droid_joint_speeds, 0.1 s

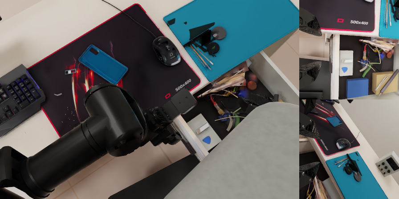R joints 77 -36 -13 -136 -62 -10 3, 239 -285 132, 86 24 -46, -5 -84 -53, 54. L joints -54 26 -77 -117 69 77 15, 276 -64 65, 5 -40 -91, -99 -14 1, 58. Camera 166 62 866, 25 -13 -96, -45 -89 0

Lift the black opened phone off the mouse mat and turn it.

[-0.78, -0.09, 0.27, 0.39, -0.22, 0.27, 1.01, 0.30, -0.37, 0.55, -0.26, -0.13, -0.39, -0.27, -0.76, 0.28]
